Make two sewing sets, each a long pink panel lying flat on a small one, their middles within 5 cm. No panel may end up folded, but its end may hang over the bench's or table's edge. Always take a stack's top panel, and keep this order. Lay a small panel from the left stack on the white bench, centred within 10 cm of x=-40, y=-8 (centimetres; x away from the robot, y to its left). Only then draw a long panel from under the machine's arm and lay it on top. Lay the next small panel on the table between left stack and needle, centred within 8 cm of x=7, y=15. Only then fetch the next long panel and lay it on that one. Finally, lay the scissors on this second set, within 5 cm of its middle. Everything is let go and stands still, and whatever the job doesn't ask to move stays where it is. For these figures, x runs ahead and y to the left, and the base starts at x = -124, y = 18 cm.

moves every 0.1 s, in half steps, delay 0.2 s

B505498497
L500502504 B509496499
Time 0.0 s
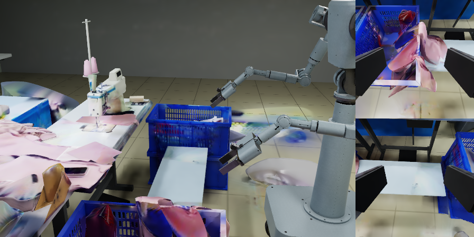C520 R553668770428569507509499600088e697626762 L545673566425566507510501599088e690628547 E500547

L499502506 B514494499
L498502504 B517493499
L500502504 B517492499
B517492499
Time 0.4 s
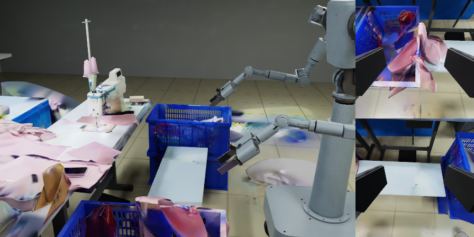C520 R552668771428569507509499600088e695626763 L543673567425566507510501599088e688628547 E500547

B517491500
B517491500
B518491499
B518492499
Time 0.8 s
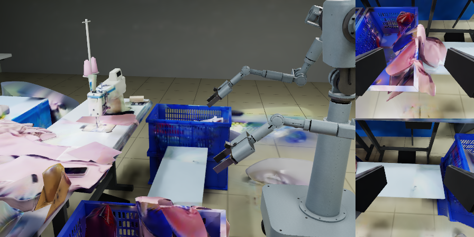C520 R548668774428569507509499600088e691626765 L538673570425566507510501599088e684628550 E500547

B518492500
B518492500
B517492499
B517491499
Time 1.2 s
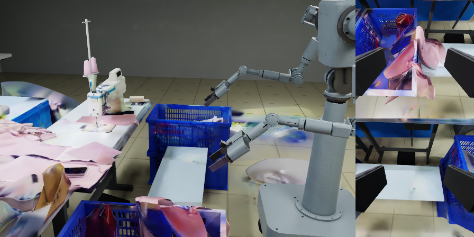C520 R543668777428569507509499600088e686626768 L533673573425566507510501599088e679628553 E500547

B517491500
B517491500
B518491499
B518492499
